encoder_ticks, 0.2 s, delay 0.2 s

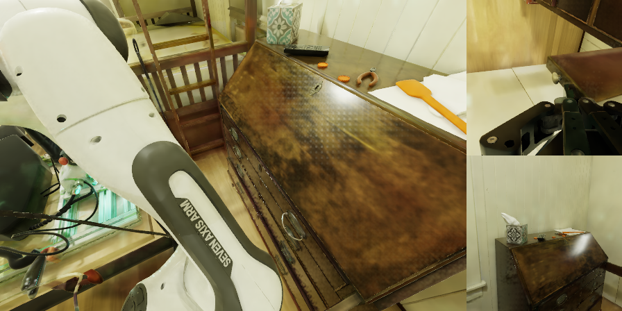R joints -59 53 -8 -95 91 159 -55, 280 -661 -46, 43 -32 -84, 90 6 43, 0. Camera 261 -635 536, 25 65 -72, 89 -44 -9
1376,2656,1955,966,3080,3860,1421,0

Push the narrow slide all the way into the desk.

1377,2718,1982,1084,3037,3769,1517,0
